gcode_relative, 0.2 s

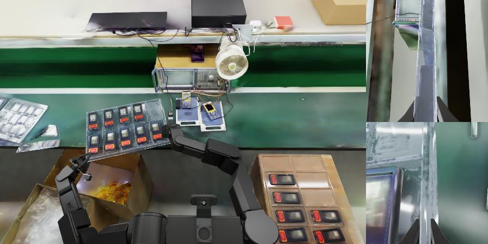R 556 182 795, 61 35 -71, 25 -94 -24, 10. L 393 585 786, 81 -59 2, 2 -1 -100, 15. Camera -123 48 1860, 56 3 -83, 2 -100 -3

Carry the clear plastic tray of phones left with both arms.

T1 G91 G1 X0.7 Y0.5 Z-4.7 A-0.1 B0.2 C0.0 S0.0
T2 G91 G1 X0.3 Y0.6 Z-5.6 A0.2 B0.5 C0.2 S0.0
